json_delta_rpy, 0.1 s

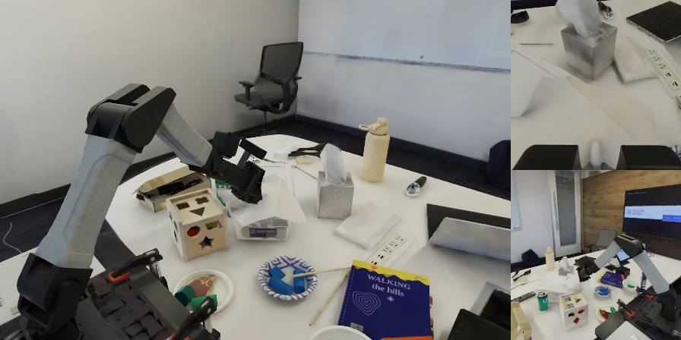R 549 96 156, 79 -21 -58, -25 -97 0, 7. Camera -23 -464 656, 64 63 -45, 70 -72 -2

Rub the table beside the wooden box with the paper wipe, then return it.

{"arm": {"position": {"x": -0.7, "y": 0.3, "z": -0.1}, "grip": 0.00}}
